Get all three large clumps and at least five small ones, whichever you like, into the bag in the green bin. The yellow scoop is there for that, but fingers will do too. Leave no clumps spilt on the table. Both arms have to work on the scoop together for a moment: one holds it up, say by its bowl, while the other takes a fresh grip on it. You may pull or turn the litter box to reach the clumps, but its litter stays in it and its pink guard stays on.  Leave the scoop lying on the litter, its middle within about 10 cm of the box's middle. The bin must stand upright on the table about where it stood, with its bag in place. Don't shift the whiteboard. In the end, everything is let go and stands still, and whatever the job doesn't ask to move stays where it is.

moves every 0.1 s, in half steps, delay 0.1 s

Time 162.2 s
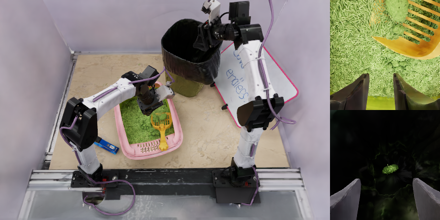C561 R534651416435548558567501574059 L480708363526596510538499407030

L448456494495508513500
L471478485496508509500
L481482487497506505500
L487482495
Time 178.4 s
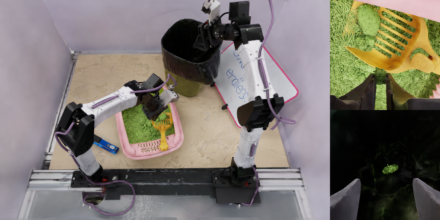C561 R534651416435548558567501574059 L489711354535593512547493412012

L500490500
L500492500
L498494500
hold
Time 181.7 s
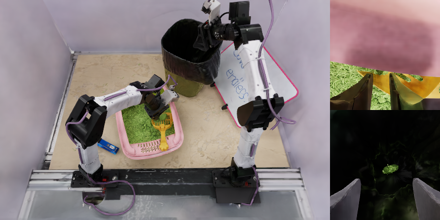C561 R534651416435548558567501574059 L490721361535593511547493412022

L479442495507546504511
L475446492507554506500
L476446490507558506500
L475446492509560506500
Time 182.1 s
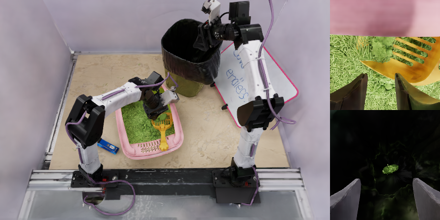C561 R534651416435548558567501574059 L488717361533594505531494405035

L474450489507560506500
L472452487507560506500
L472452487505560505500
L472452487504562507500
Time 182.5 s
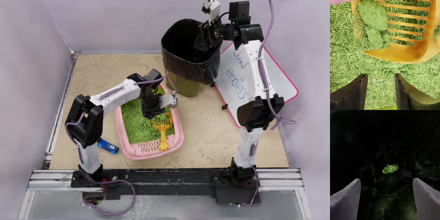C561 R534651416435548558567501574059 L484714360529596498504497400035

L472452487504562507500
L470454487504562507500
L469460484504560509500
L467460484504560509500
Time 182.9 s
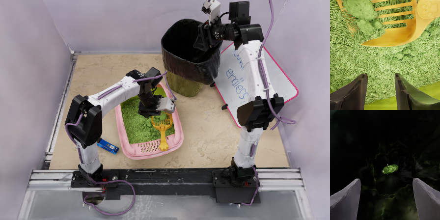C561 R534651416435548558567501574059 L481711359525597492476498403035

L474464488504544507500
L479468493503530505500
L484470496503516503500
L488470499504508501500
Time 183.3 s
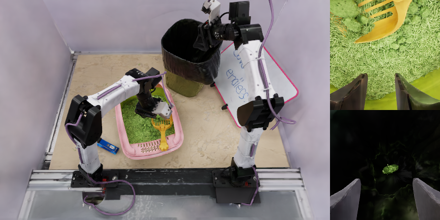C561 R534651416435548558567501574059 L479710357521597487457497410035

L490472500504504501500
L490472500
L490474500
L492478500
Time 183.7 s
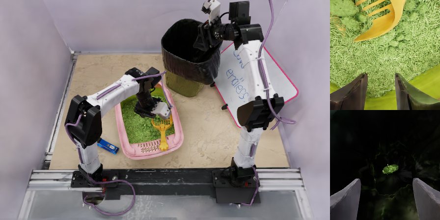C561 R534651416435548558567501574059 L479708357520597487455497411035

L494486499
L498496500
hold
L502504500
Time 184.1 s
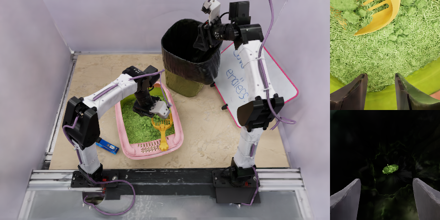C561 R534651416435548558567501574059 L477705357520597489455499411035

L502504500
L502504500
L502504500
L502504500
L502504500
L502504500
L502504500
L493532496500508500500
L483560492500518500500
L482560491500518502500
L484566496500520500500
